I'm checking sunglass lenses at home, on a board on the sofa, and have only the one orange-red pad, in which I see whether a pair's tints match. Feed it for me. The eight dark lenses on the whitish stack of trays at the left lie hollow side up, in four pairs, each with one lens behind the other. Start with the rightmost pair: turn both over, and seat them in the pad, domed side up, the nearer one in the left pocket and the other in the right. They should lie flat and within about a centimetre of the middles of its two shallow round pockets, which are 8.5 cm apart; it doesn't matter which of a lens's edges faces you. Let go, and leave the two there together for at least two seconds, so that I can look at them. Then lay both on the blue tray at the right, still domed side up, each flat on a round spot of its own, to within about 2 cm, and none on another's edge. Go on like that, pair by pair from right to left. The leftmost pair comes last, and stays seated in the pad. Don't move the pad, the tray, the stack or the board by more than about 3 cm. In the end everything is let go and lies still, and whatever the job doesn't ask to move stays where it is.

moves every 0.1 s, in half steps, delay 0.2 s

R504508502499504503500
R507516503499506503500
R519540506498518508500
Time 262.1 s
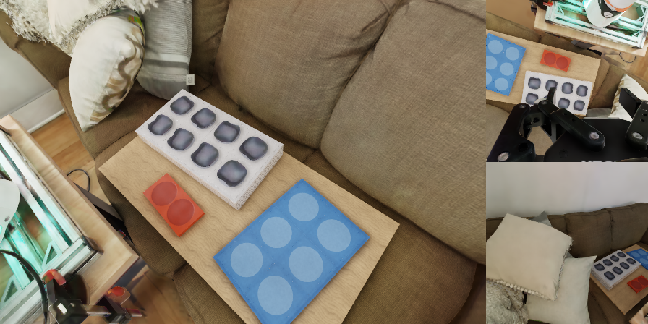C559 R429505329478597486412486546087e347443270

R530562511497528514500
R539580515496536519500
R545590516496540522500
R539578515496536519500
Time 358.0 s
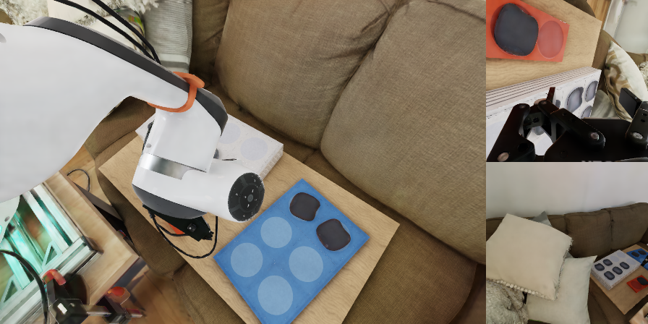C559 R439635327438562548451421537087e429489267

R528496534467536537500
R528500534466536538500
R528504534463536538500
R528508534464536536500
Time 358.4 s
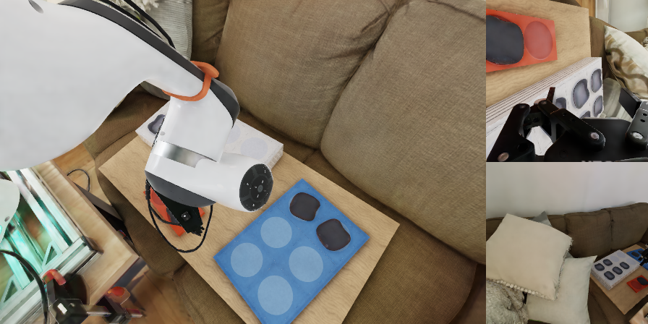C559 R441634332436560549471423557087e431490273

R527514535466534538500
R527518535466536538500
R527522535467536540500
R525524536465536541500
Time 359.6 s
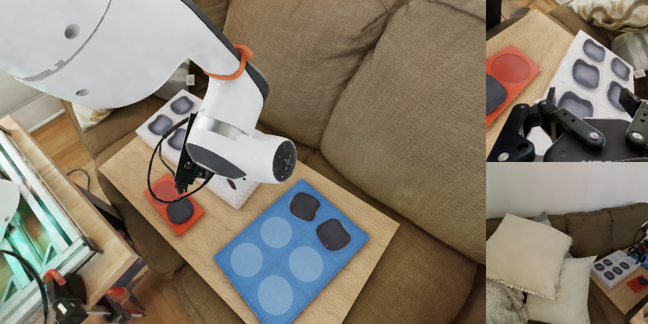C559 R448639346432554550535465587087e436500289

R519550524469530536500
R516548520475526531500
R513544515479522526500
R513538513483520524500
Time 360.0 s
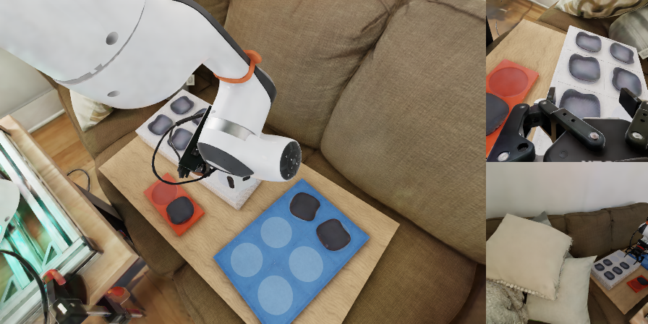C559 R449643349431553550548481586087e437504292

R512534511484518523500
R512530511486514519500
R511530509488514518500
R508530509490512517500
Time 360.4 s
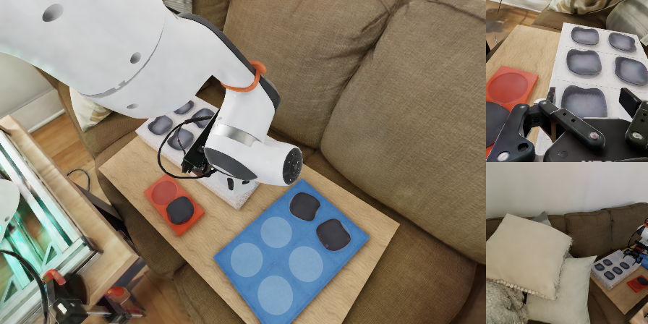C559 R450647349431551550554491583087e438509294

R507526507491510516500
R507522507493508512500
R507518507495508511500
R507514507495508511500
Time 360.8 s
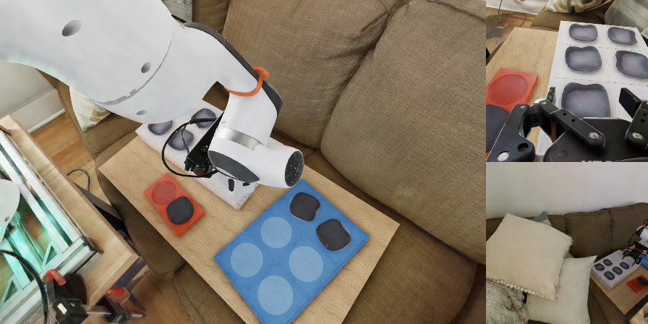C559 R450650350430551550557496582087e439512294

R505512507497506509500
R505512507497506509500
R503512505497504507500
R505510504498504504500
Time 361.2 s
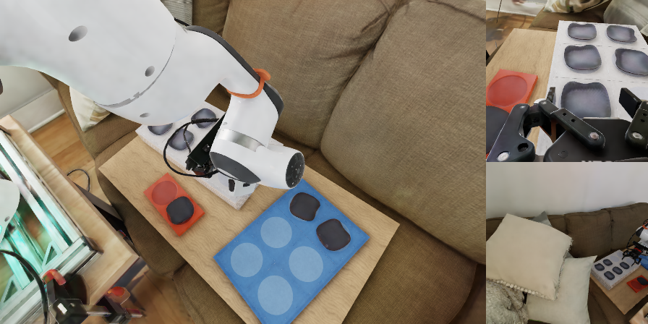C559 R451651350430550551558499581087e439514295

R504506502
hold
hold
R499496498
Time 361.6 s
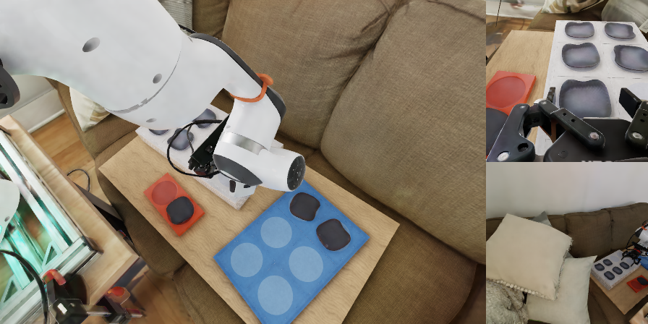C559 R451652351430549552560500580087e439516295

R499496498
R497496499
R497496499
R497496499
R497496499
R497496499
R497496499
R497496499
R497496499
R497496499
R497496499
R499496498
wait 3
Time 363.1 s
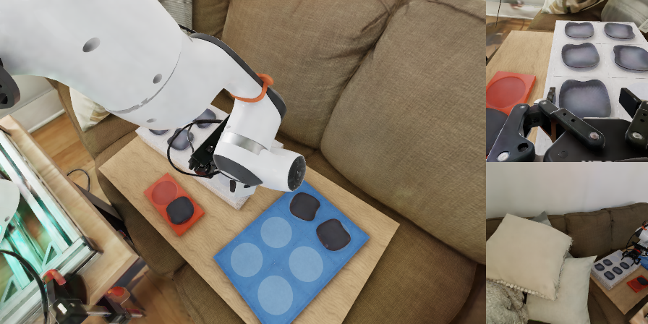C559 R451652351430549552560500580087e439516295

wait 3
R500516500
R499528498
R499540498
R500552500
R503548501
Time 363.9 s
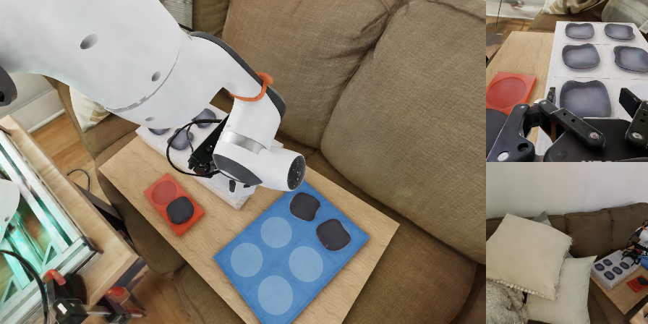C559 R451652350430549552560501580087e439516295

R507540503
R512532504
R514526503
R514522503
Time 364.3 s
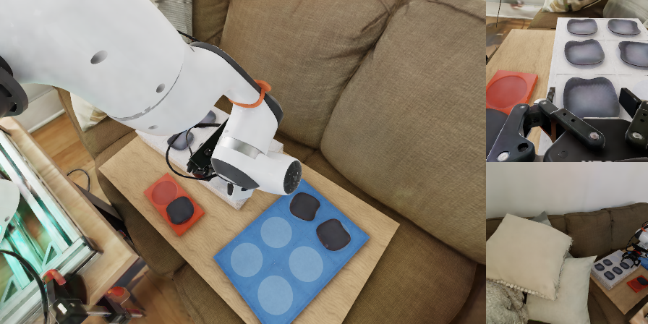C559 R449655350430549552560502580087e439518295

R512522504
R509520503
R507516503
R501510502
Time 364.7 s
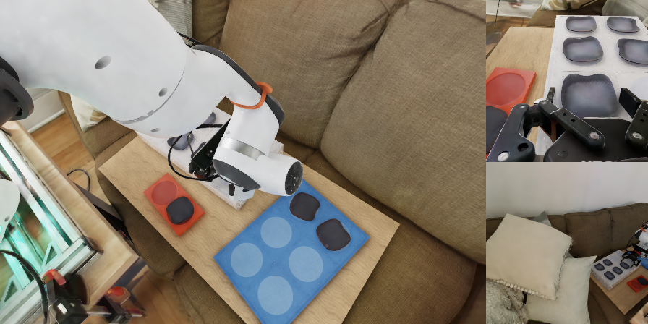C559 R451657350430549552560501580087e439519295

R501502502
R500500500500498500479
R500498500500498500479
R498498501500498500475
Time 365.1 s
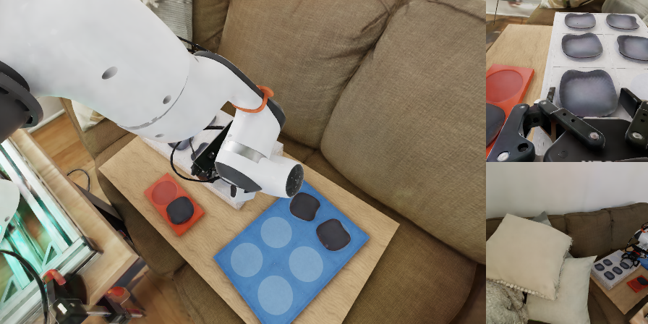C559 R451658350430549552560500580085e439521295

R498500501500498500484
R497494502500498500460
R497486502500498500460
R496470501502496496460
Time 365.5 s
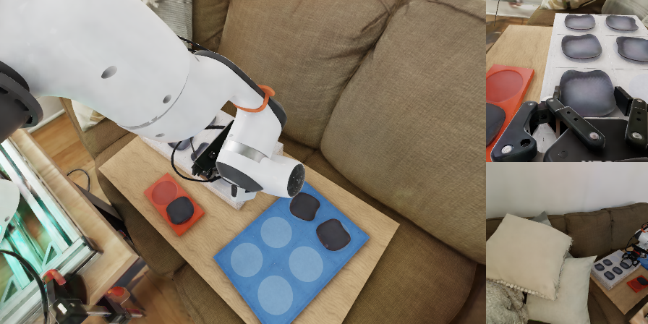C559 R452657350430549552560500580075e439521295

R492452498505494494490
R488434496515488487490
R481420494522484483490
R472412488529480478490
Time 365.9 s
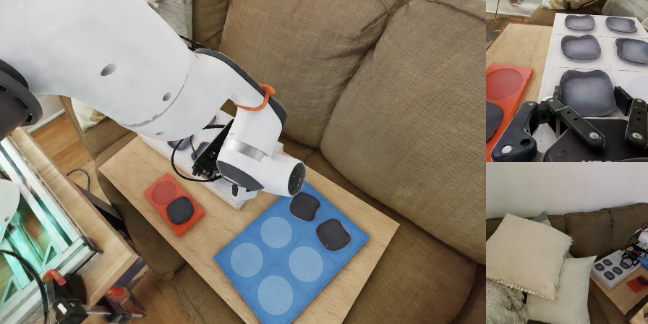C559 R452656351430549552558495581075e439519295

R466412482534478475490
R460420477536476471490
R456426474537474470490
R453438474536474468490
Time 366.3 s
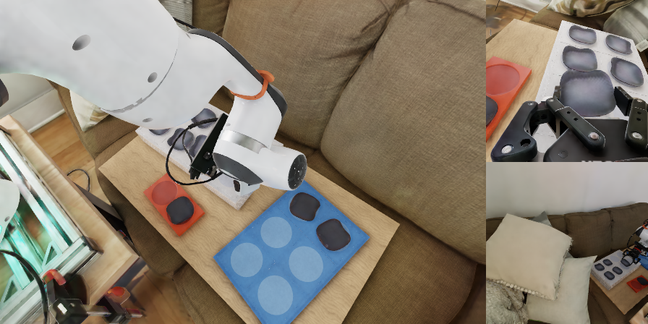C559 R451647351430548553547475585075e439512293

R450446476536472468490
R447452476535472469490
R447456476535472466490
R447458476535472466490
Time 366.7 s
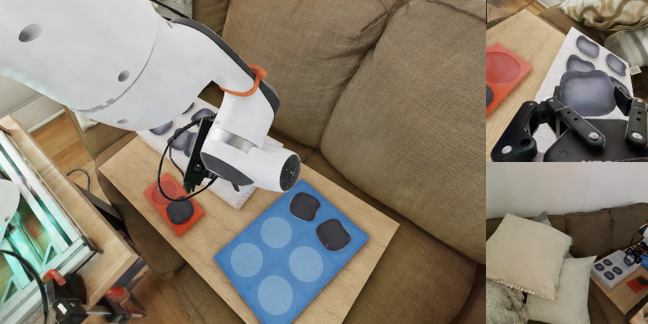C559 R447642348431548554530452582075e438506288

R449458475535472466490e480434468
R448456473535472466490e480436468
R448456473535472466490
R449456475535472466490
